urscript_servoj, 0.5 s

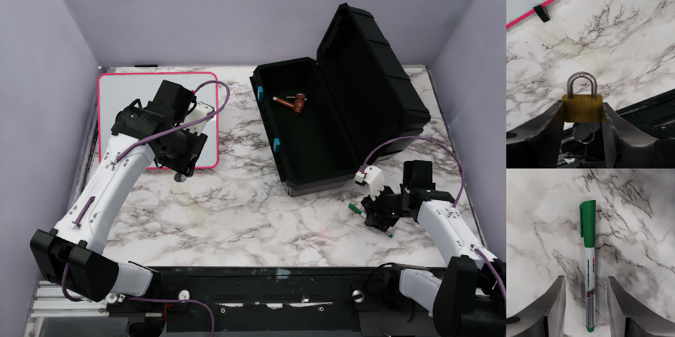R joints -8 64 29 -35 -27 -50, 204 -276 36, 35 41 -84, 74 -68 -2, 37. L joints -22 80 85 -72 2 4, 256 204 219, 35 -17 -92, -44 -90 0, 35. Camera -157 43 956, 48 0 -88, 0 -100 0
servoj([-0.1373, 1.1186, 0.5138, -0.6160, -0.4706, -0.8662]) # right
rq_move(155) # right
servoj([-0.3878, 1.3941, 1.4752, -1.2497, 0.0428, 0.0737]) # left
rq_move(160) # left

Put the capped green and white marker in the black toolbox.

servoj([-0.1318, 1.1522, 0.4685, -0.5265, -0.4621, -0.8656]) # right
rq_move(255) # left
